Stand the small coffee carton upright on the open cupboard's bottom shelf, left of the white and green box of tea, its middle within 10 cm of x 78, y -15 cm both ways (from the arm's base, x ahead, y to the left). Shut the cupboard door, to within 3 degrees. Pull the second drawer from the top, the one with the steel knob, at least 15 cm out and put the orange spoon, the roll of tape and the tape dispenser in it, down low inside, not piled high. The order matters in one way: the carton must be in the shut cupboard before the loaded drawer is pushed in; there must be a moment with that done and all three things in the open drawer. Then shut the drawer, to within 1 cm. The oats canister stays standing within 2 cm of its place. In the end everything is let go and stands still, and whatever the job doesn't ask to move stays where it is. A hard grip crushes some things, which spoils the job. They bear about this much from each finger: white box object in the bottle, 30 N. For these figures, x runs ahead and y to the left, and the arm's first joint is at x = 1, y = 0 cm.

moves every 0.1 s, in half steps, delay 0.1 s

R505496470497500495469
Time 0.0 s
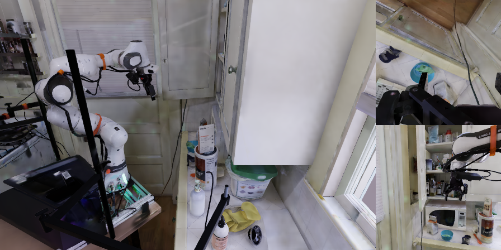C527 R440613564513598514453494588088e355568463

R513494441494500490469
R523488384490502481473
R530482334486502474483
R532478300485502469492
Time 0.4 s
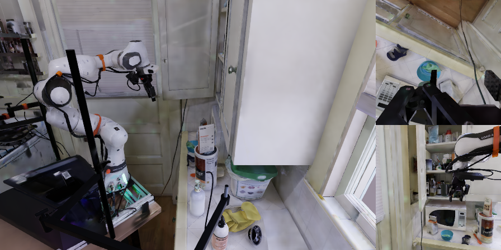C527 R443612557517598511454498589062e353571461

R531478287486502466500
R538486293490502465500
R546496303492502465500
R564512322498502467500
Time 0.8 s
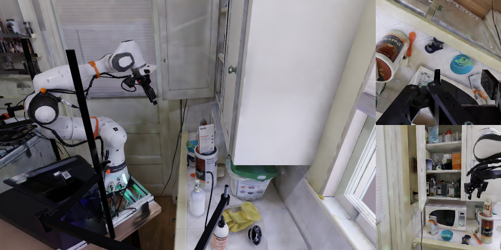C527 R451608526535594503457513589058e342586453

R581522337504502470500
R607534362512502470500
R626542379518500470500
R644552396522500470500
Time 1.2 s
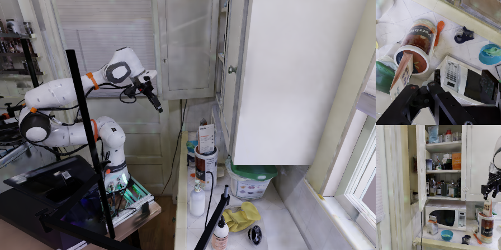C527 R465611504547588506462514591058e335597450

R654556407526500471500
R660558415528502472500
R666560416529502474500
R640552428521502481500
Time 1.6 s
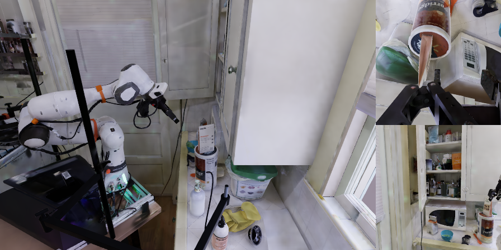C527 R485618493558579518464506593058e336598449

R615544438514502485500
R574524461504502491500
R548506475
R529496483
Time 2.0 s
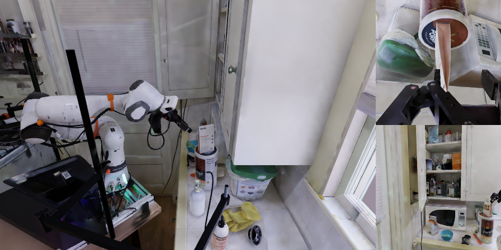C527 R499625485564573525466498594058e342590447

R520492486
R516492487
R513492489
R511494490
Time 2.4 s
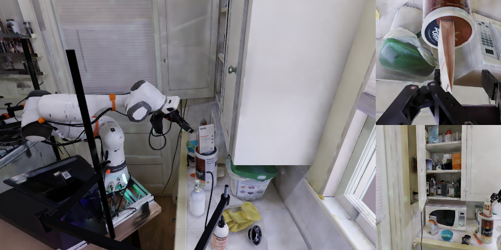C527 R501625485565573524466499594058e344588447

R508496494
R505500497
hold
hold
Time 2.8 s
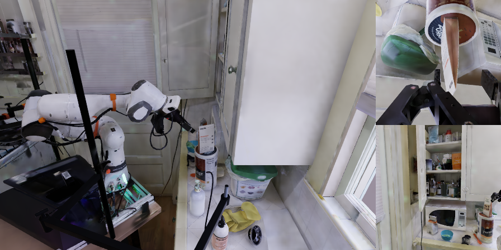C527 R502624483565572523466500594058e345588447

hold
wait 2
R509510504504502493500
R519520507506504485500
R538546514511508474500
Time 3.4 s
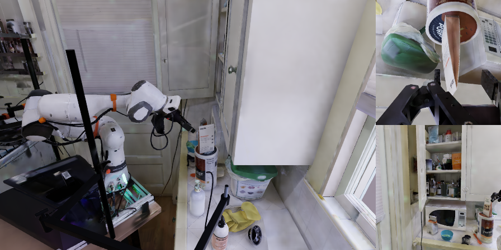C527 R504624483567571524466501594058e346587447

R550568523513512464500
R551582525514512470500
R548588522511512480500
R546584514506512493500
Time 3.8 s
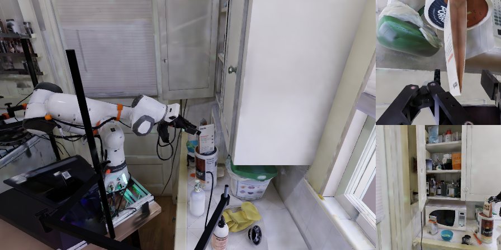C527 R511630486579555527468501595058e353579450

R547578510502510500500
R541562508501508504500
R536546505501506504500
R527526499503506503500
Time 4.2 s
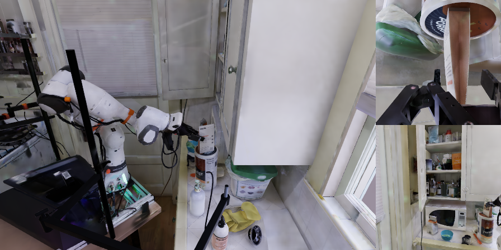C527 R516640489581552525470502595058e370563459

R520510495503506503500
R512502495506506501500
R507498496508506502500
R503496497508506502500
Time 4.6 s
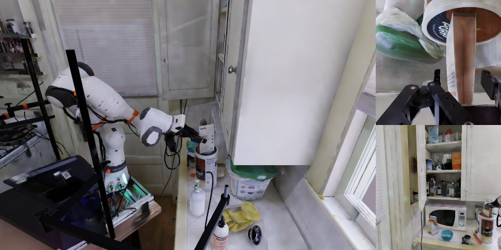C527 R519642489581553524470504595058e377560462

R502496499508506502500e503498505
R502496500508504502500e503498505
hold
hold
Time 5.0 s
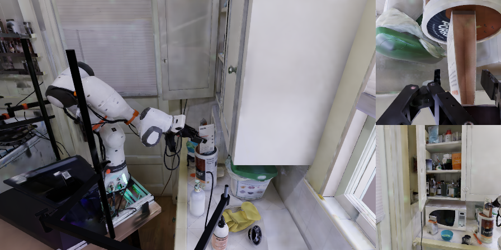C527 R519642489581553524472500596058e377560462

hold
hold
hold
hold
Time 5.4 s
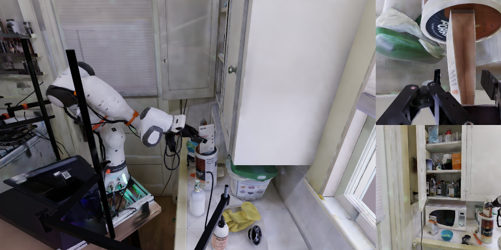C527 R519642489581553524472499596058e378560462

hold
hold
hold
R500500500498500500460
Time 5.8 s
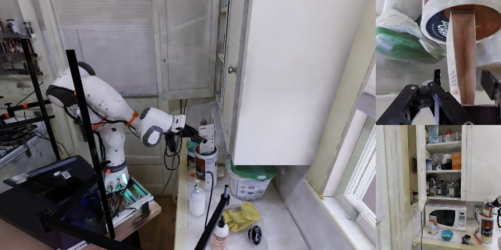C527 R519642489581553524472500596058e378559462

R500500500498500500460
R498500500498500500464
R499500498500500500474
R499500498500500500483
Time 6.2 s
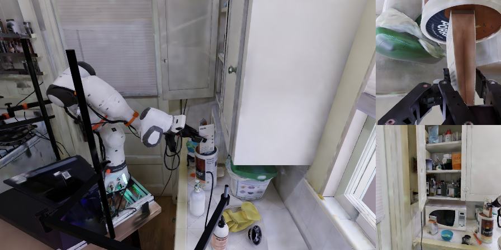C527 R519642489581553524472500596026e378559463

R498500500500500500492
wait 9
R500484502
R500468502
R498440516
